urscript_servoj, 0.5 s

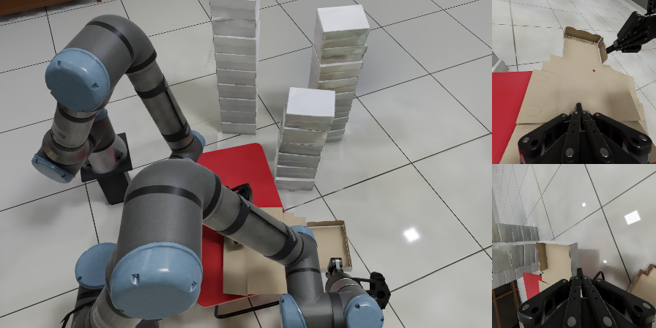R joints -105 -117 -115 -37 127 2, 529 -366 34, 17 57 -80, -24 -77 -60, 1. L joints -127 -120 -134 21 90 -25, 374 -195 17, 49 -37 -79, -28 -92 26, 0. Camera 189 -703 1088, 18 57 -80, 95 -31 0
servoj([-1.8384, -2.0421, -2.0011, -0.6507, 2.2126, 0.0353]) # right
rq_move(252) # right
servoj([-2.2087, -2.0952, -2.3335, 0.3749, 1.5644, -0.4298]) # left
rq_move(254) # left

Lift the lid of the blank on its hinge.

servoj([-1.9042, -2.1734, -2.0123, -0.5674, 2.3843, -0.0555]) # right
rq_move(254) # right
servoj([-2.2090, -2.0963, -2.3336, 0.3695, 1.5637, -0.4303]) # left
rq_move(255) # left
